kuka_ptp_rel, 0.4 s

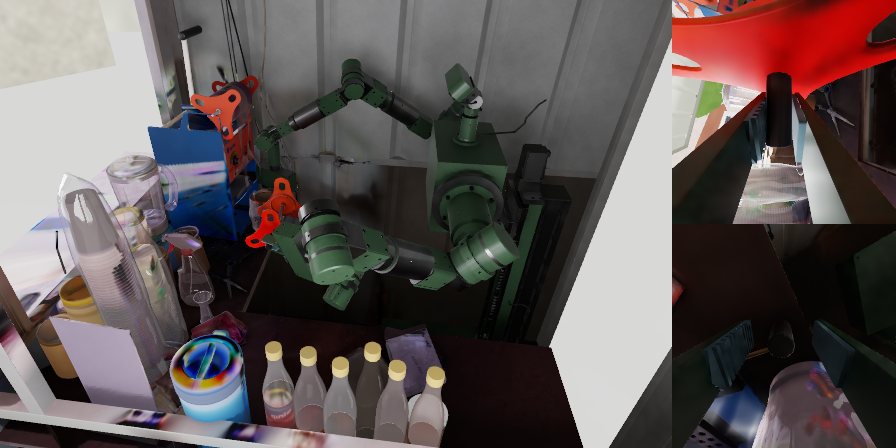R joints -143 -112 -101 72 -153 -58 -66, 589 -238 25, 0 0 -100, -89 46 0, 55. L joints -43 56 85 -144 43 68 -77, 489 214 202, 83 -53 -20, -31 -14 -94, 17. Camera 185 1125 905, 11 -82 -56, -99 -14 0

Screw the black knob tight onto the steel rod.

R: PTP_REL {A1 0.26, A2 -0.17, A3 0.16, A4 1.05, A5 0.29, A6 0.87, A7 -0.35}
R: GRIP(53.4)
L: GRIP(0.0)
